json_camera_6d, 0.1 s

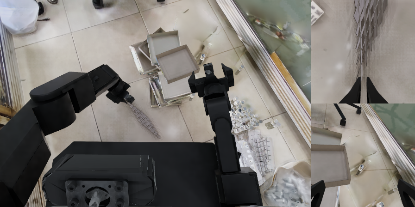R 189 -119 716, 0 -77 64, 94 -22 -26, 99. L -141 -12 949, 30 52 80, -64 73 -23, 7. Camera 934, 0 -30 -95
{"right": {"position": [0.189, -0.119, 0.716], "rotation": [-0.341, -0.601, -0.723, 0.940, -0.216, -0.263], "gripper": 0.099}, "left": {"position": [-0.141, -0.012, 0.949], "rotation": [0.702, 0.446, -0.555, -0.645, 0.729, -0.229], "gripper": 0.007}}

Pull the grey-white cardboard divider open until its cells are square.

{"right": {"position": [0.189, -0.119, 0.716], "rotation": [-0.341, -0.601, -0.723, 0.940, -0.216, -0.263], "gripper": 0.099}, "left": {"position": [-0.136, -0.008, 0.947], "rotation": [0.706, 0.432, -0.561, -0.634, 0.738, -0.231], "gripper": 0.008}}
